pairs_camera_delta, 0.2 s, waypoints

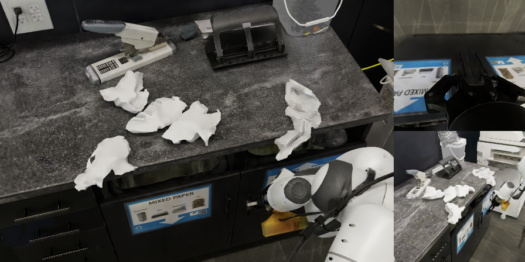R 204 240 1452, -16 26 95, -97 15 -20, 44. Camera 1036, 0 -62 -79

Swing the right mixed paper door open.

position x=-15 y=-13 z=+54 rotation rx=+1.7 ry=+1.0 rz=-4.0 grip=-1
